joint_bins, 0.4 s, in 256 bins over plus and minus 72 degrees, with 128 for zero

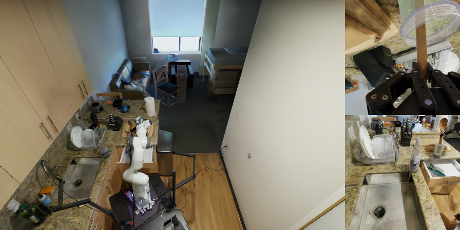R joints -48 30 23 -94 55 123 -93, 718 -198 367, 56 61 -55, -60 76 23, 19. Camera -889 127 1827, 68 -41 -61, -51 -86 0

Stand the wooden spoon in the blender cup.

128 128 128 128 128 128 128 0
